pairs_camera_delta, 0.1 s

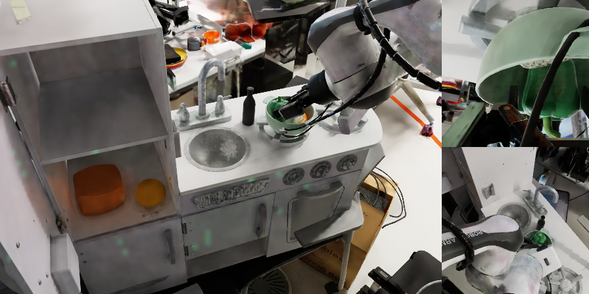R 155 -96 970, -56 26 79, -59 54 -60, 60. Camera 737, 0 -74 -67

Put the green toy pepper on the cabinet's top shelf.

position x=+1 y=-2 z=-1 rotation rx=+0.2 ry=-0.2 rz=+0.1 grip=+1
